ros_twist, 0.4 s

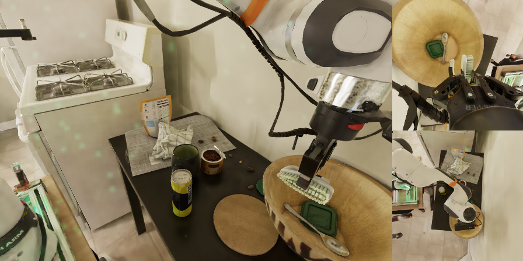R 501 -387 221, -15 1 -99, -99 1 15, 25. Camera 131 -425 522, 60 60 -54, 72 -70 2

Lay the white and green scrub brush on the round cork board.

twist: {linear: {x: -0.055, y: 0.102, z: -0.001}, angular: {x: 0.00, y: -0.05, z: 0.03}}
gripper: {position: 0.000}
